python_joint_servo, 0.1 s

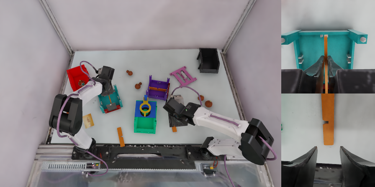R joints 52 70 41 -46 15 44, 152 -152 73, 37 3 -93, 10 -99 1, 39. L joints -16 94 58 -28 -19 -31, 348 242 71, 49 18 -85, 34 -94 0, 4. Camera -174 13 968, 50 3 -87, 1 -100 -3
right.servo_j([0.903, 1.223, 0.721, -0.805, 0.264, 0.762])
right.gripper.move(0.039)
left.servo_j([-0.276, 1.648, 1.011, -0.481, -0.323, -0.547])
left.gripper.move(0.004)

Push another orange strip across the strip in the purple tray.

right.gripper.move(0.040)
left.servo_j([-0.280, 1.598, 1.156, -0.676, -0.326, -0.554])
left.gripper.move(0.000)
